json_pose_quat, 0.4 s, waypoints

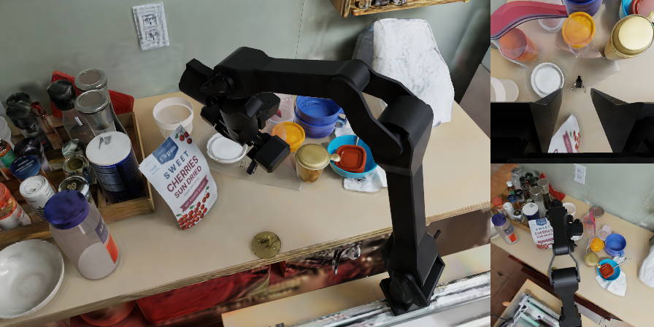R 336 199 100, 26 -21 -94, -84 -52 -12, 45. Camera -194 347 712, 62 -16 -77, -25 -97 0
{"arm": {"position": [0.336, 0.199, 0.100], "rotation": [0.026, 0.857, -0.487, 0.168], "gripper": 0.045}}

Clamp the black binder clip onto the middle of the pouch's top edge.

{"arm": {"position": [0.334, 0.205, 0.034], "rotation": [0.030, 0.852, -0.489, 0.188]}}
